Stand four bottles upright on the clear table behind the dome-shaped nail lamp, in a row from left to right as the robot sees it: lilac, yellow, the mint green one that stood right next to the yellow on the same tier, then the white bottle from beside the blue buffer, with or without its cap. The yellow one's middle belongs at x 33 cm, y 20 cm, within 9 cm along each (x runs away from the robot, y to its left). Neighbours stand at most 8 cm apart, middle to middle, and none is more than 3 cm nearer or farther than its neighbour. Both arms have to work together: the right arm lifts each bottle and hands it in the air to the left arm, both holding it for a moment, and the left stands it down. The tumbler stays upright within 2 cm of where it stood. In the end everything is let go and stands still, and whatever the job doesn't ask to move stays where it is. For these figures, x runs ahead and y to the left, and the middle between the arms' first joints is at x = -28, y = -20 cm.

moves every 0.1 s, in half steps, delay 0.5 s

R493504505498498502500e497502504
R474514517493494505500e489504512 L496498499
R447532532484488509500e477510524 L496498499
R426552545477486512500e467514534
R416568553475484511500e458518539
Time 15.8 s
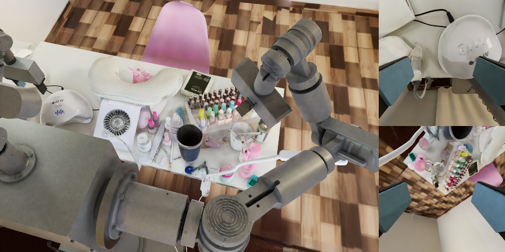C560 R546668360507594533441477578082e581645327 L354727421502600504597499474082e342703380

R414584555476484508500e451520541
R421598552477488502500e447520541
R434606546478490496500e448518537
R451604541483490493500e451514531
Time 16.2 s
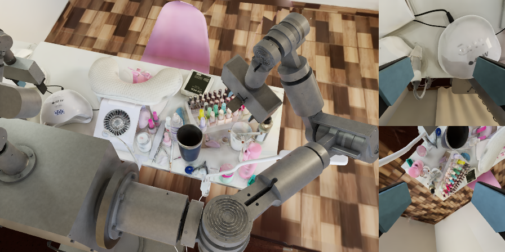C560 R538673365500597526437480575082e577647330 L354727421502600504597499474082e342703380

R469592533490492490500e459512524
R483572523494494491500e468508518
R493542513495496493500e480504510
R501514504e493500505
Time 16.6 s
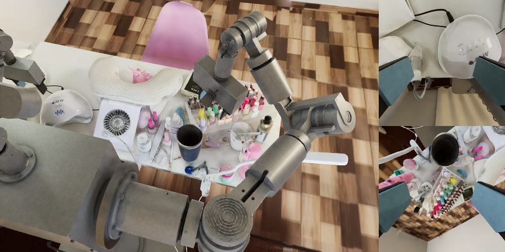C560 R520692377493599509430489571082e567651339 L354727421502600504597499474082e342703380

hold
R504498501
R504496501
R504496501
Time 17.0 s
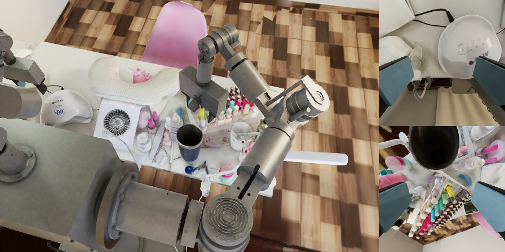C560 R513711384499600501426499567082e559654344 L354727421502600503597499474082e342703380

hold
R505510497500502500460
R510520492500502500460
R508528491500500500461
R505530495500500500479
R502538498500500500490
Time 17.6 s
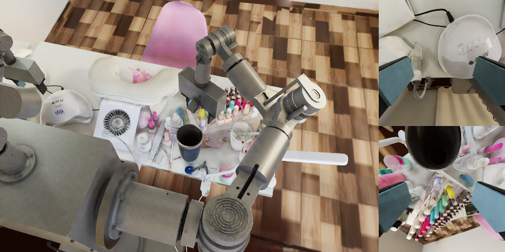C560 R513711384500600500426500567082e559654344 L354727421502600503597499474082e342703380

R500544498
R500538498
R500528498
R500514500500500500479
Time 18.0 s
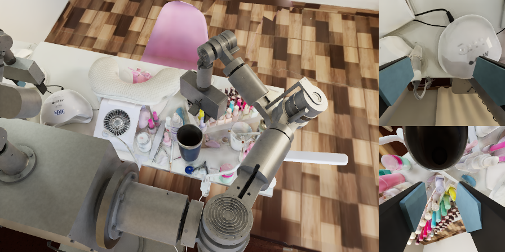C560 R514716383500600501426499567032e560657343 L354727421502600503597499474082e342703380

R500502500500500500479
R500498500500500500491
R500500500500500500493
R502500500500500500493
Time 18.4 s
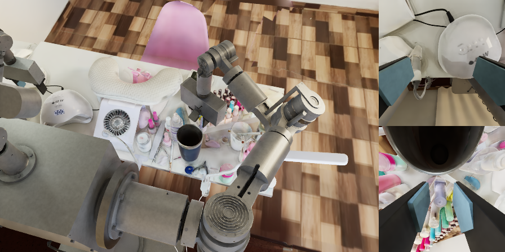C560 R514724382500600501426499567030e560660342 L354727421502600503597499474082e342703380

R502500500500500500493
hold
hold
hold
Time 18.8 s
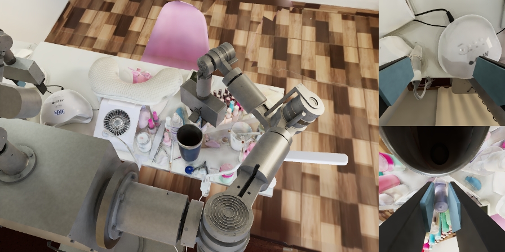C560 R514724382500600501426499567016e560660342 L354727421502600503597499474082e343703380

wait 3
R498484500 L505488493
R498468500 L509476485
R496434501 L528464481504506499500
R491408502 L543454478507510497500
R485400505500506500490 L576462484518524493494
R482402509500512500490 L605474494527536489494
R475438515501532504490 L620480493527542487491
R470474519503552507490 L624478492529542487493
R468494518501560506490 L624476492531544490491e516504493
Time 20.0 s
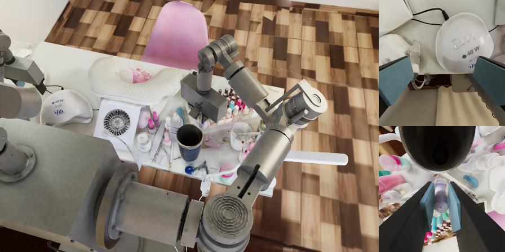C560 R514712382500600500426500567016e559655343 L359721417502600505595500470082e348702380

R466498520501562506490 L624476492531544490492e523506486
R464500519500564508490 L622478493531542490490
R466500520500564508490 L626478490529544487493
R466502520501564506490 L622478489529544489491e492496511
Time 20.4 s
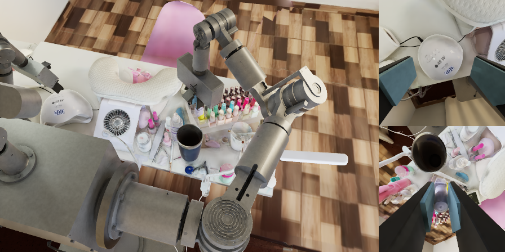C560 R509699384498600501445498583016e555647346 L383715416515596524583501445074e357702378

R464502519501564506490 L622478491529544489493e487492516
R464500519500562508490 L615478494531542490491
R466500520500562508490 L614478492529540489493
R466500520501564506490 L593484492524532492493
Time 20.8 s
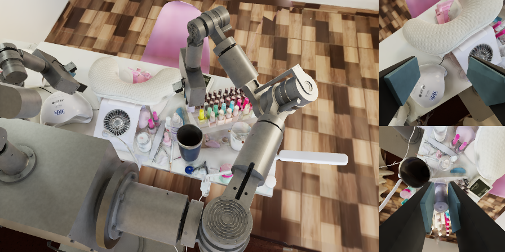C560 R503698388494600503485496599016e551648348 L407710415531588537565509424064e362703375

R466500520501564506490 L574488494518526493494
R466502520500562508490 L550492495511518496500
R464502519500562508490 L529494499507510497500
R464502517498562510490 L512496500
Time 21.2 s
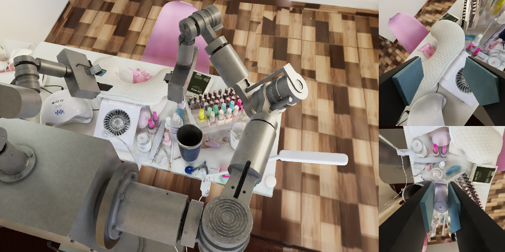C560 R495699393491599508540496592016e545650351 L436704413554573541536524410053e361702377

R464502517498562512490
R466504520497562514490
R464506519495562517490
R464506519495562517490
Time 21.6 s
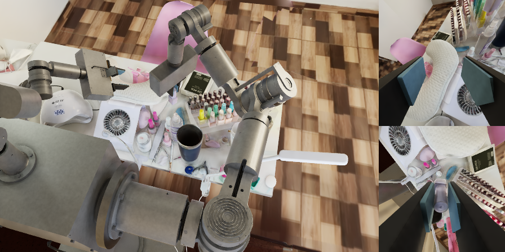C560 R487699397491599513579499562016e539652352 L447702412562567540524532408049e362702377

R466506520495562517490
R464506517495560517490
R464506517495562517490
R464506519495562515490
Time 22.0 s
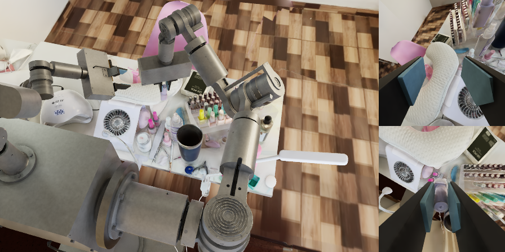C560 R480700402488598516598509518016e533654354 L448702412563567540524532408049e362702377

R466506520495560515490
R464506517497560518490
R464506517497562518490
R466506518495560517490
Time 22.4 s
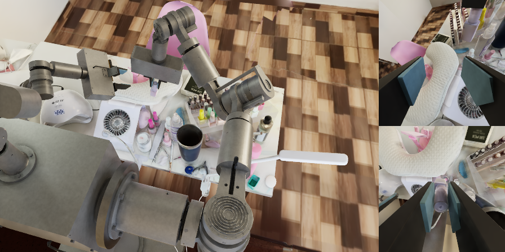C560 R472701406484597519593522470016e527657354 L448702412563567540524532408049e362702377

R466504518495558517490
R471504515495550513490
R475504511496540509490
R482502507498526508490
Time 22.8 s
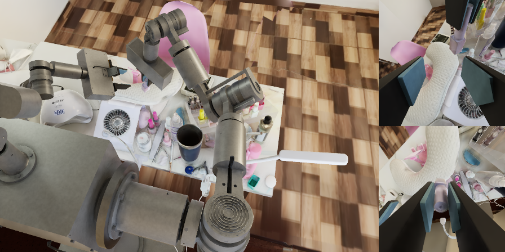C560 R465702411482595525565530430016e520659354 L448702412563567540524532408049e362702377

R489502504499514504490
R496502501500506502490e502490502
Re506490501
hold
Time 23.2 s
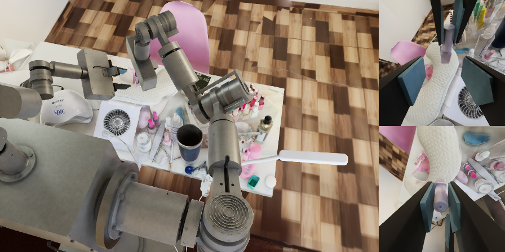C560 R459703415483594529531533411016e514660354 L448702412563567540524532408049e362702377

hold
hold
hold
hold
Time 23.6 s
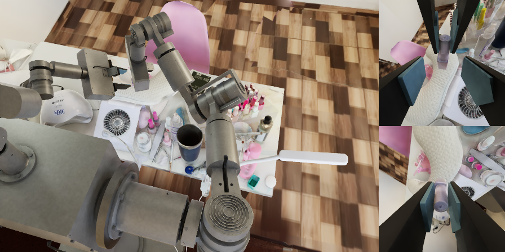C560 R457703415482594529524533409016e513660354 L448702412563567540524532408049e362702377

L509510506
L516522511
L523534519502498502500
L528542524
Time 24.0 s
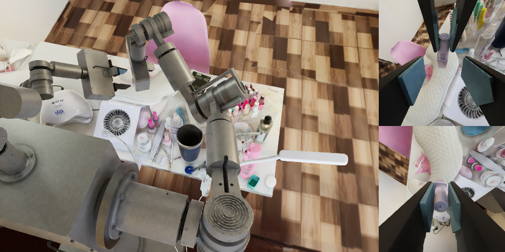C560 R457703415482594529524533409016e513659354 L448702412563567540524532408049e362702377

L523534519
L514524513
L507510505500500500461
L500504500500500500461
L500500500500500500476
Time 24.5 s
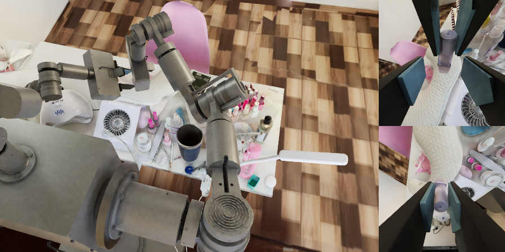C560 R457703415482594529524533409016e513659354 L453708416562567541524534409049e362702377

L500500500500500500488
L500500500500500500488
L500500500500500500488
hold
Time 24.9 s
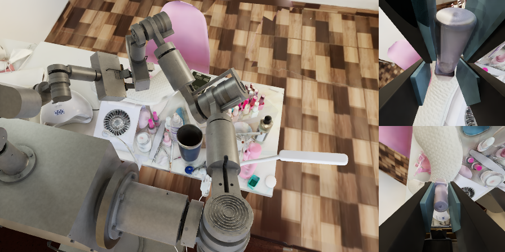C560 R457703415482594529524533409016e513659354 L455711418562567541524534409023e363703376

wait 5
R500500500500500500514
R500500500500500500514
R500500500500500500507
hold
hold
hold
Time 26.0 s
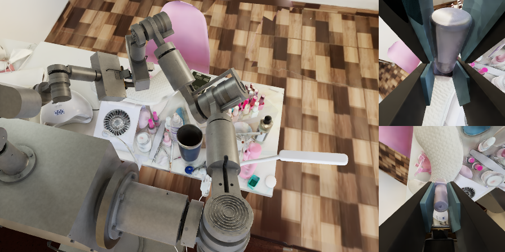C560 R457703415482594529524533409022e513659354 L455711418562567541524534409023e363703376

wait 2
R514494503 L487500495
R526488503 L471498492
R548482503500492498500 L444498493498498500490
R563480502501486496500 L423498497498496500490
R558492495500468488500 L413504530497486495490
R547502487501448484500 L411508560495480493490e445524489
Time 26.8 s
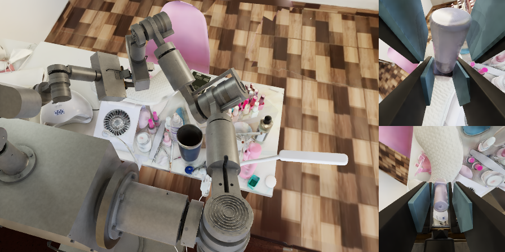C560 R458703415482594529524533409029e515659354 L454711417562567541524534409022e361703376

R544506484501444482500 L404512575493476493490e443518489
R546508485501444482500 L403514577494474491490
R544506484500442482500 L401514580494474491490
R546506485501442482500 L399514580493474493490
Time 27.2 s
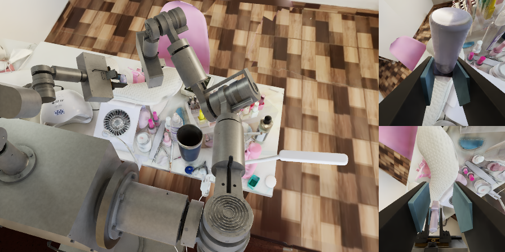C560 R469700415482595527538532413029e522658354 L439710419561566543528532410022e352707375

R544506482501442482500 L398512582495474493490
R546508483500442482500 L399512580494474491490
R544510484501442484500 L399514580494474491490
R544512484501442486500 L399512580493474493490
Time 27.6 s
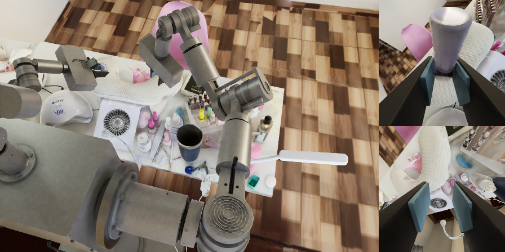C560 R478701411485597520576524440029e529656354 L419713435557565550546526415022e340710374

R544516482498440487500 L399512580493474493490
R544518482496440489500 L399510580496474491490
R544520482496442491500 L399512580496474491490
R544522482496440491500 L399510580493474493490
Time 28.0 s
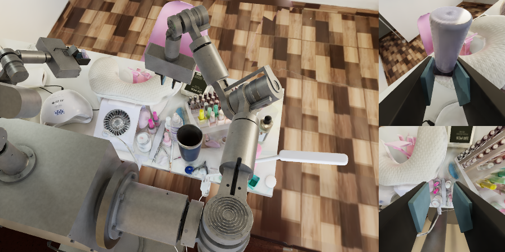C560 R487703407489598515597513480029e535655353 L398716452551564558563518424022e329709374

R544522482496440491500 L399510578493474493490
R544522482496440491500 L401510578494474491490
R544522484496442491500 L415526569495478493490
R542522484496444491500 L427540559497482495490
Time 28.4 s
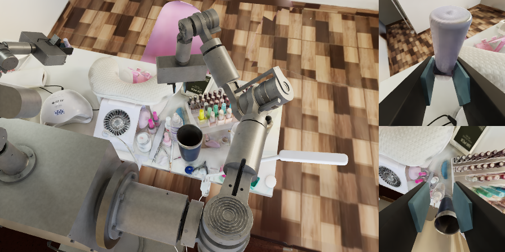C560 R496707403492599509596505526029e541655351 L377719469544564564577510437022e321706375

R533518486497454493500 L450568539497488495490
R529514489497464495500 L464586526497492495490
R520508492499476496500 L482606511
R511504494498486498500 L496614501e525520487
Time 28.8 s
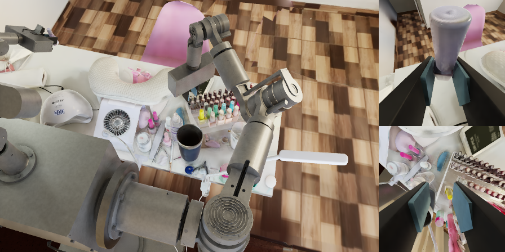C560 R506711399496600503574501567029e546655350 L357723485535564568588503452022e318702379

R504502499500494500500 L501600496e526516491
L502578498
L500554500
L500536498
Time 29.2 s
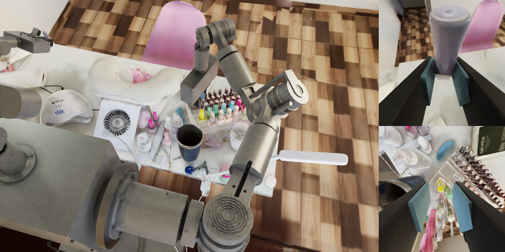C560 R512714397500600501553499585029e549655348 L349739492532564570591500458022e318702379

L500520500
L500516500
L500508500
hold
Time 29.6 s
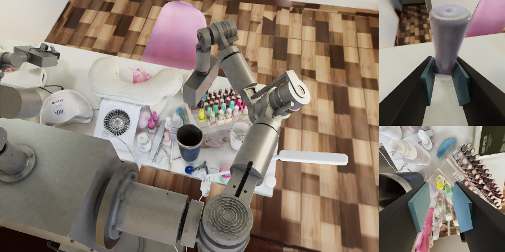C560 R513714396500600501550499586029e550655348 L348758491532565569591499458022e321704378

hold
hold
R499512496498498500500 L502500500500500500514
R499524494 L502500500500498500514
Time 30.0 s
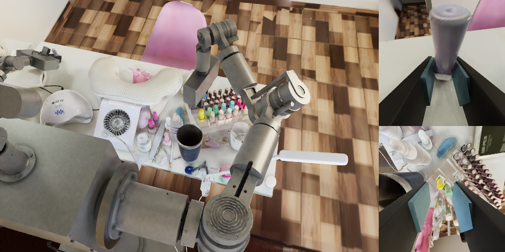C560 R513714396500600501550499586029e550655348 L349760491532564569591499458022e322703379

R501544496 L500500500500500500507
R500558498
R501558496 L494488489
R498550498 L490478478
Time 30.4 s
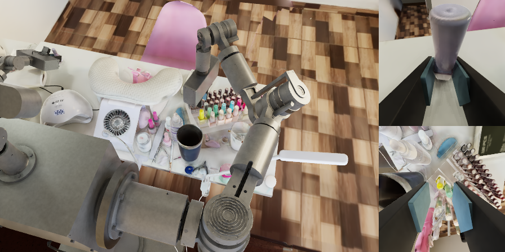C560 R513715396500600500550500586029e550656348 L349760491532564569591499458028e322703379

R498536500 L481464462
R500526498 L475454448
R500512498500500498479 L479466461
R500504498498500498479 L486480477
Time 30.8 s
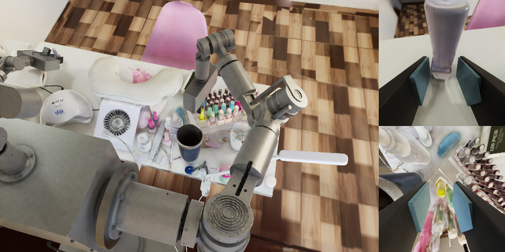C560 R513725396500600500550500587029e550661347 L349760490533565569591500458035e321705376

R500500500500500500491 L494490489
R500500502500500500493 L497498495
R500500500500500500493
R500500500500500500493
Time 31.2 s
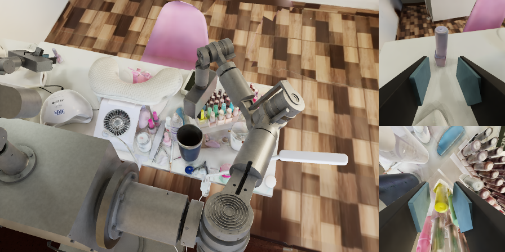C560 R513731395501600500550500587017e550664346 L345752482533565569591499458035e317709370

hold
hold
R498484500 L502484498
R498468500 L503470496
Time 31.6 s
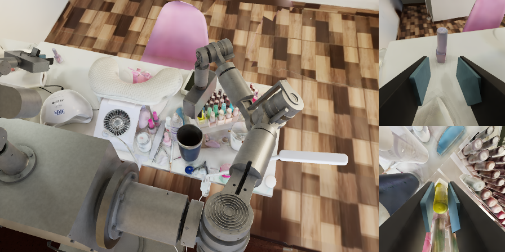C560 R513731396501600500550500587016e550664346 L344751480533565569591500458035e315710367

R496436501502502502490 L506436491
R493408503 L509406485
R491390506502502500490 L521396478504502503500
R486382508502504500490 L532396474504506503500
R475410511504520503490 L557420460504512503500
R467440514503536505490 L577442450507518505500
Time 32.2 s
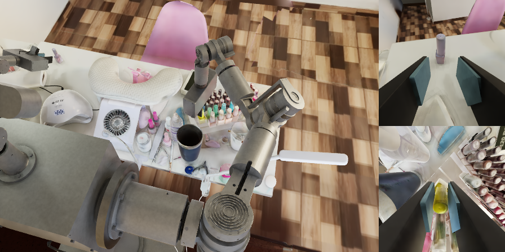C560 R512725395500600499550500586016e549660347 L345744479533565568591499458035e315710368

R457470514503550507490 L597462440507524507500
R450492517504560509490 L607474433506526509500
R448500518504562511490 L609478432506526509500
R448500518504562509490 L609478432507526507500
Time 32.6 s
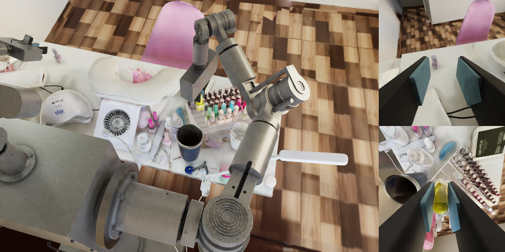C560 R509702397499600501557499582016e547650350 L351723473534564569589502454035e315709369

R448500518504564509490 L609476432507526507505e557512501
R448502518504564509490 L610478430506528509505e562508504
R448502518504562511490 L611476430507528507500
R446502516504560511490 L611476432507526507500
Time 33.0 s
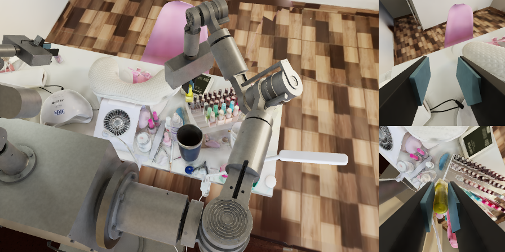C560 R499699400494600505586502550016e541648352 L373717459542564565579511439035e321711369

R448504516502562513490 L611476432507526507500
R446506518499562516490 L610474430507528507500
R446508518499562518490 L610474430506528509505
R446508516499560518490 L609476432506526509505
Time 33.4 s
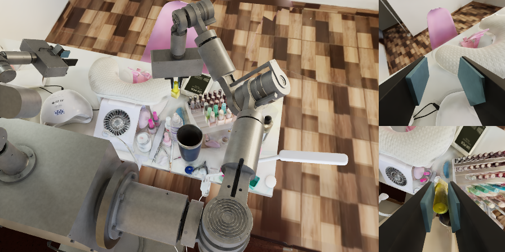C560 R488699404492599512600508503016e534650353 L396713444550564558564518426040e333712370

R448508516499560518490 L607476433507526507500
R448508516500562520490 L602476434507526507500
R448508516500560518490 L586480445505522507500
R448510516499556518490 L570482457505516505500
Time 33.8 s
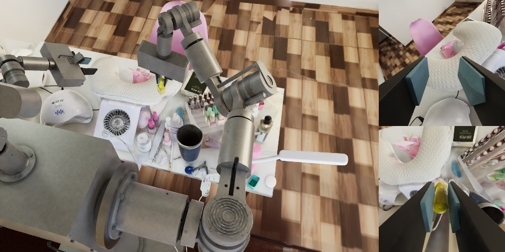C560 R477700408488598518588519457016e527653354 L419708429556565551547525415042e346710372

R455508512499548516490 L546488472504510503500e522478514
R466506510498538512490 L528492481502508502500e507482516
R476504506498524508490 L509496494
R485502503499516504490
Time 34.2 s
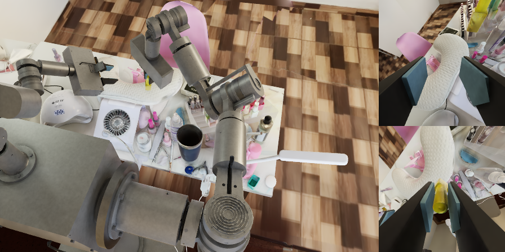C560 R467701412484596524560528425016e521656354 L438704418561566544532530410044e357706374

R494502501500508502490
hold
hold
hold
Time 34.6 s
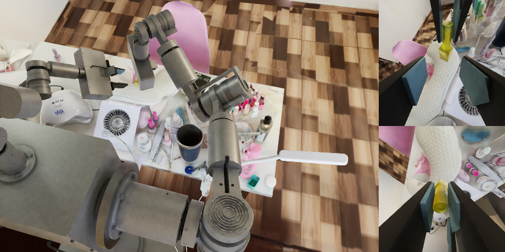C560 R459703415483594528527532409016e514658354 L446701412562567541524533409044e363703376

hold
L511512506
L522522512
L531534520
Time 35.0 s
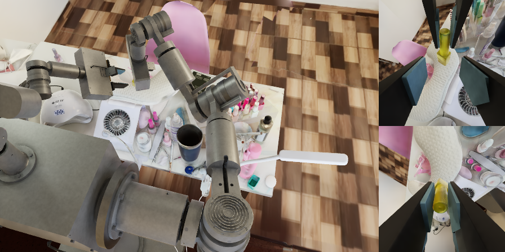C560 R457703415483594529524532409016e513658354 L446701412562567541524533409044e363703376

L538544524
L529536518
L520524512
L511510506500500500466
L502502502500500500466e497494507
L500500500500500500479e497496507
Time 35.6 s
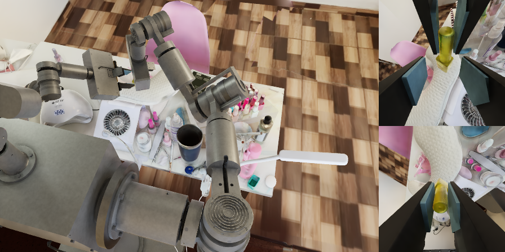C560 R457703415483594529524532409016e513658354 L453708416563567541524534409044e363703375

L500500500500500502481
L500500500500500500481
L500500500500500500481
hold
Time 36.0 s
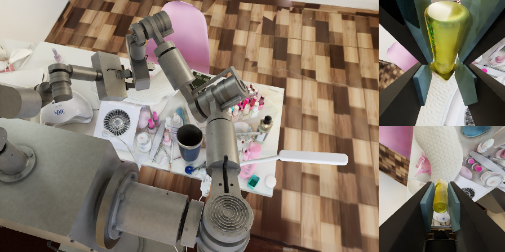C560 R458703415483594529524533409016e513658354 L456711417562567540524533409030e364703375

hold
hold
hold
hold
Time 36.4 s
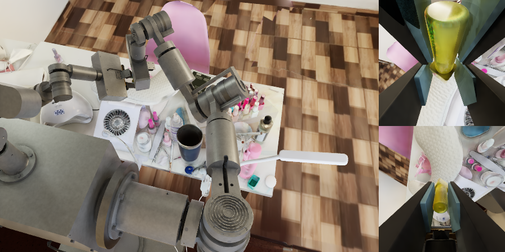C560 R457703416483594529524533409016e513658354 L455711418562567541524533409030e364703375

hold
R500500500500500500514
R500500500500500500514
R500500500500500500507
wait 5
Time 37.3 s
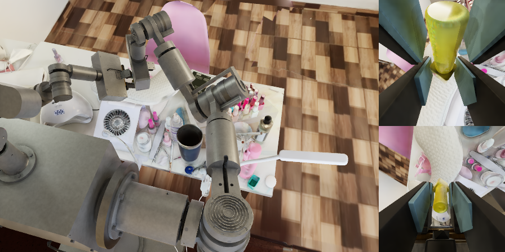C560 R457703415483594529524533409029e514658354 L455711417562567540524533409030e363703375

R514494503 L484500497
R528488503 L471498492
R550482504500490498500 L444498495498496498490
R565480502501482494500 L423498497498494498490
R562492496502464488500 L412504532497486495490
R551502488501446484500 L412510564495478493490
R550506485501440482500 L405516579493474493490
R550506485501440482500 L402516583494474491490
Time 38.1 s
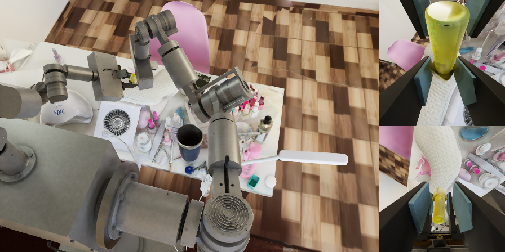C560 R463701415482594528528532409029e517658354 L449710416562567541524533409030e359705375

R552508484501440482500 L400514584494472491490
R550506483501440482500 L400516584492472490490
R550506485501440482500 L400516584494472491490
R550506485501440482500 L398514584493472493490
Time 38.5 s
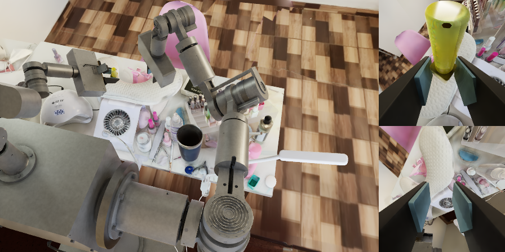C560 R474700413483596523561529426029e526657354 L430712427559566547538529412030e347708375

R550510483501440484500 L400514584491474492490
R550512485501440486500 L400514584494472491490e471494501
R550516485498440487500 L400514584494472491490e477494502
R550518483498438489500 L402514583494472491490
